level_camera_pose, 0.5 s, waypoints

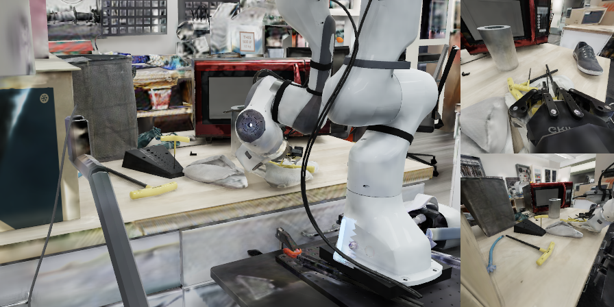R 151 359 1369, 31 41 85, 94 1 -35, 22. Camera 415, 0 25 97, 100 0 0
R538590592531541585594501465022

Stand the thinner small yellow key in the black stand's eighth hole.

R538590592531541585594501465000
